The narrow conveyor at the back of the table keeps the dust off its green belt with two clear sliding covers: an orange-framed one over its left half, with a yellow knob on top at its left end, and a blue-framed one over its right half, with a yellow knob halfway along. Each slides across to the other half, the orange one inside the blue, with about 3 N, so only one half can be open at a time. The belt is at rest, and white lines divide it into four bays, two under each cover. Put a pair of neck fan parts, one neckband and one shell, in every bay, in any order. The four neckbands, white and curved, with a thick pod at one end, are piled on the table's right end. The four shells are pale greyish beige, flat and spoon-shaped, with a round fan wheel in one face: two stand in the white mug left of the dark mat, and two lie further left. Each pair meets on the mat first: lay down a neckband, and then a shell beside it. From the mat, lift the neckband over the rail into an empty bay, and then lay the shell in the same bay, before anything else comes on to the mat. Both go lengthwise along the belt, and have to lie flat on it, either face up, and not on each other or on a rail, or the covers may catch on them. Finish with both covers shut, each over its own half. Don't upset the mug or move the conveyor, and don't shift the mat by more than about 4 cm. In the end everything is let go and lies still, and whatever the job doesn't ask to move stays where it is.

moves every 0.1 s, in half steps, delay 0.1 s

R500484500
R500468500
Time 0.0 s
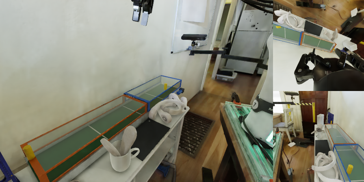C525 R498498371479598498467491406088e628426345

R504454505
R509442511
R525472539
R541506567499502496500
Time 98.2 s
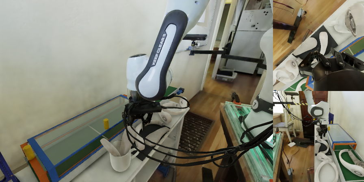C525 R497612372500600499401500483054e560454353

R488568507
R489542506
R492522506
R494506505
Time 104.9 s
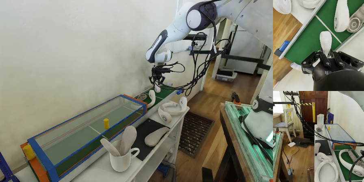C525 R539612504498600497400498494030e575484412

R496504508505500504490
R496500508505500504490
R498498507505498504490
R496500505505498504490
R496500505505498504524
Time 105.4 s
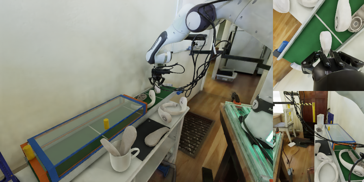C525 R539614505498600497400498494030e575485412

R496500505505500504524
R496498505507500502524
R498500501504500502515
R502502496503500500505
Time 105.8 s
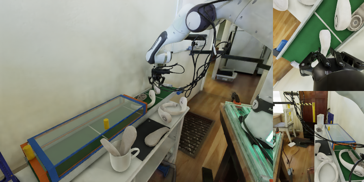C525 R538613506497600499400497494051e575485412

R504502492
R504502492
R502498493
R501496494
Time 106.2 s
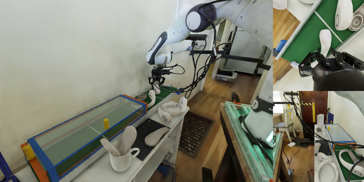C525 R539614506497600500400497494054e575485412

R499494496
R499494496
R499494496
R500496497
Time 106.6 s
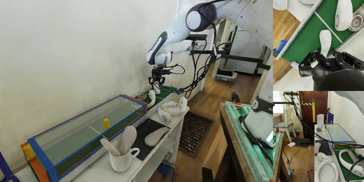C525 R539614505497600500400497494054e575485412

hold
hold
hold
hold
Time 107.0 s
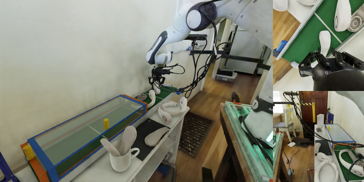C525 R539613505497600500400497494054e575484411

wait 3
R503486498
R505472494
R505446486
R503422480
R494418439497506500500
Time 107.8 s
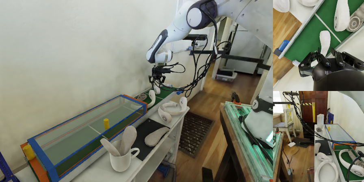C525 R539610505497600501400497494054e575481410

R489422400496512498500
R486442350495522496517
R484458321496532495517
R486474304496538495513
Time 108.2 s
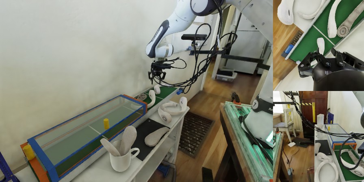C525 R536600494497600500400497499062e574469402

R490482299498542497500
R493486304498546497500
R495486310498548497500
R495484315500550497500
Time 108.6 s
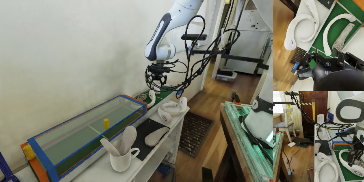C525 R532599461499600499402500521071e572455386

R493484319500552497500
R489482322500552497500
R485482323500550497500
R483484327502550499500
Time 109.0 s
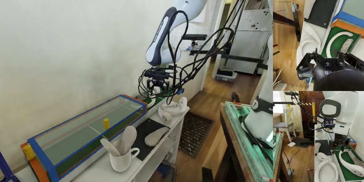C525 R531599437501600499409502540071e572448374

R480484326502548499500
R479488327502546499500
R479492327502544499500
R476504334501542502500
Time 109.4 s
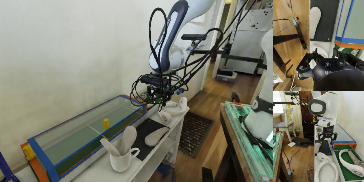C525 R528599409504600498420504559071e574443361

R476514340501538502500
R472538378501528502500
R469558413501522502500
R476564455501514502500
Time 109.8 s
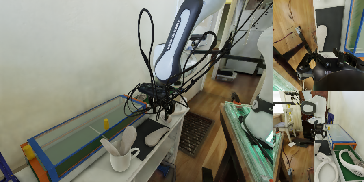C525 R527602385503600498430504571071e574442351

R486568485502510499500
R485552504502508499500
R479534511
R470518510
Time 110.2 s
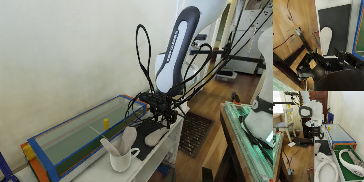C525 R529610380504600499433503574071e569445350

R465510507
R465508504
R467508503
R474510502
